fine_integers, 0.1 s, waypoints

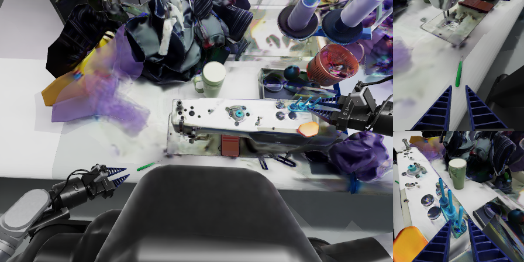R 411 -376 270, 44 76 -49, 87 -50 0, 29. L 195 257 81, 46 -66 -59, -82 -57 0, 25. Camera 120 -15 865, 30 1 -95, 4 -100 0
41089,-37562,26992,-20319,-11707,-11890,2909,19513,25714,8124,21954,-11485,11187,2504

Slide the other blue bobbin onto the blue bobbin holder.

40478,-38459,28274,-20308,-11740,-11923,2937,19518,25806,8124,22045,-11338,11102,2638
